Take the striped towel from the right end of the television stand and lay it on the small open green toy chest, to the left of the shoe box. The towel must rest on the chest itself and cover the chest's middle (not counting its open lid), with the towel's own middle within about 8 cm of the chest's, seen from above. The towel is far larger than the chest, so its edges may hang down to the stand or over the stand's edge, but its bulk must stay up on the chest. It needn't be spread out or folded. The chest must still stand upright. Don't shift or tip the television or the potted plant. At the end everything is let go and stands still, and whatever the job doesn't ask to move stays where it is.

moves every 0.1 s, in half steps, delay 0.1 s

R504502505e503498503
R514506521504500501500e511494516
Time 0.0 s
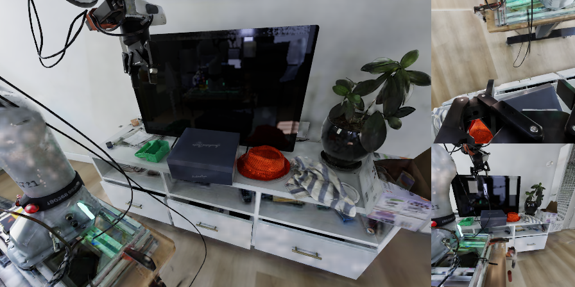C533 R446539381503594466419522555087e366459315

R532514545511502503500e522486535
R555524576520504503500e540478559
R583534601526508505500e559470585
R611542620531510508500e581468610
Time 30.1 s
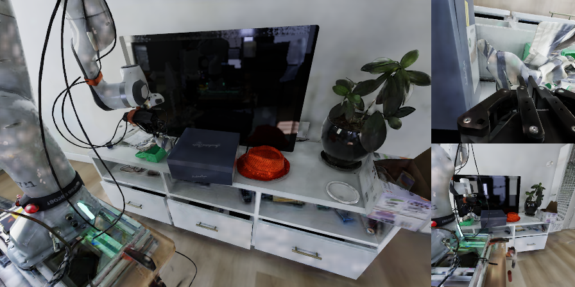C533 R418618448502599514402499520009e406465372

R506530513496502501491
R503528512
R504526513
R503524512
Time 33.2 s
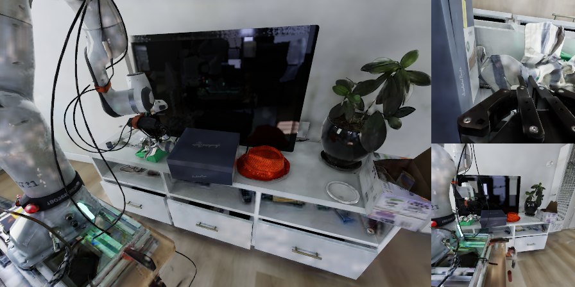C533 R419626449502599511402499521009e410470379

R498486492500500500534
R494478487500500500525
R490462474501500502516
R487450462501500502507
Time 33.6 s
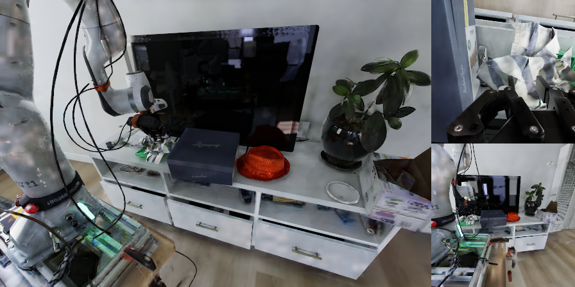C533 R419625449502599511402500520036e409469378

R485434446
R486422435
R484408423
R485400417
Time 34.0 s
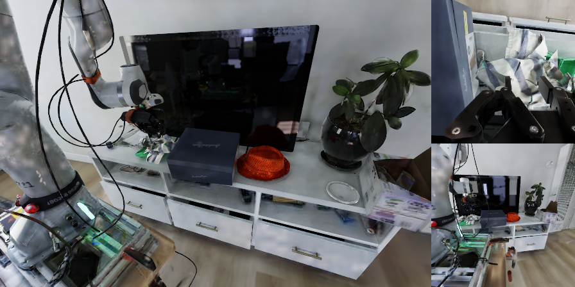C533 R416615445500599511402497522044e403463369

R493424431498498494500e355456414
R502448448500496492500e391474439
R509470466500496494500
R510488478
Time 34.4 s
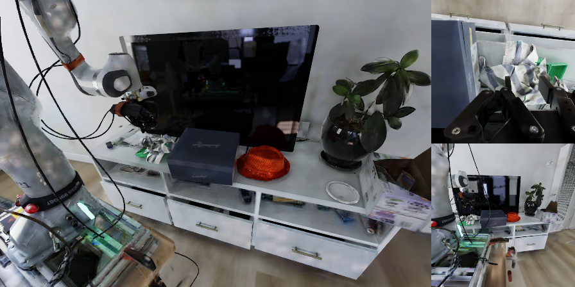C533 R413605437501599510402499522044e387456358

R507498490
R503502497
hold
hold
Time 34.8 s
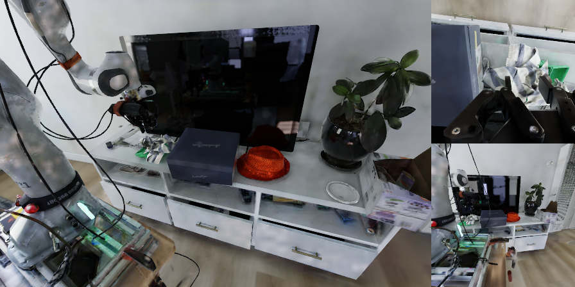C533 R414604435502599510402500521044e383456356

hold
hold
hold
hold
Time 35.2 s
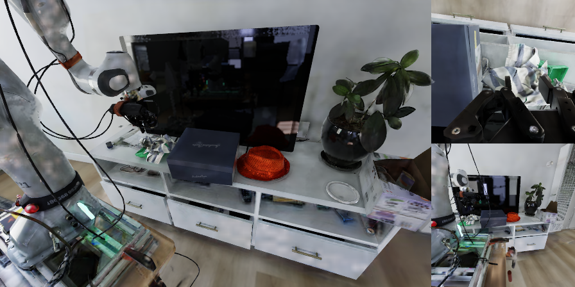C533 R414604435501599510402499520044e383456356

hold
hold
hold
hold
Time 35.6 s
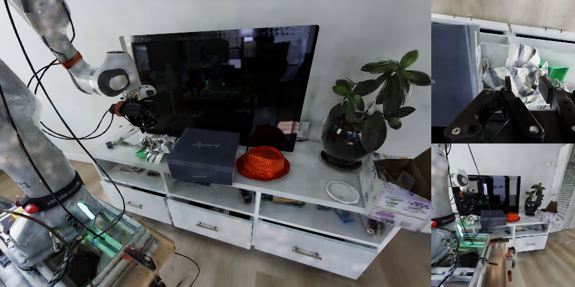C533 R414604435501599510402499520044e383456356

hold
hold
hold
hold
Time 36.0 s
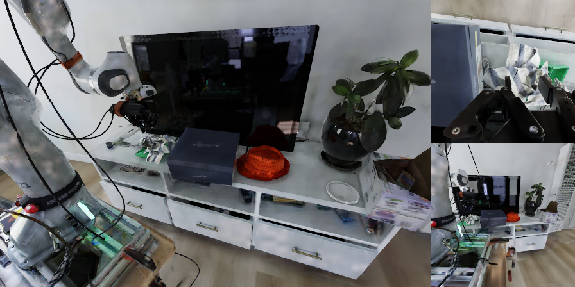C533 R414604435501599510402499520044e383456356

hold
hold
hold
hold
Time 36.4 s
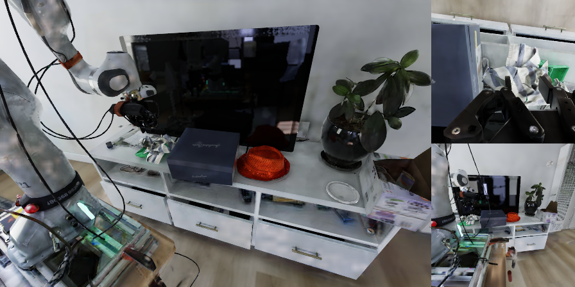C533 R414604435501599511402499520044e384456356

done
